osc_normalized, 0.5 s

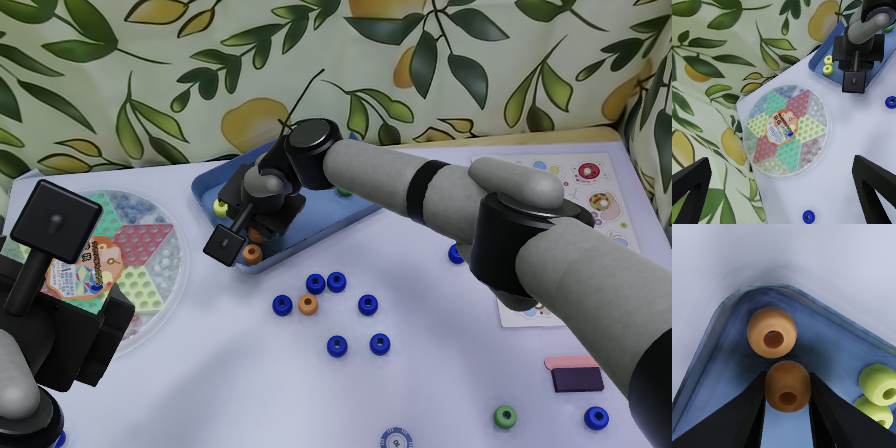R 512 95 31, 6 15 -99, 58 80 16, 26. L 282 239 368, 80 -2 -59, -34 -83 -43, 89. Camera 12 48 827, 53 -7 -85, -13 -99 0

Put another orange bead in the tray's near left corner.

[-0.040, 0.039, -0.024, 0.000, 0.001, 0.001, 1.00, 0.000, 0.000, 0.000, 0.000, 0.000, 0.000, -0.98]
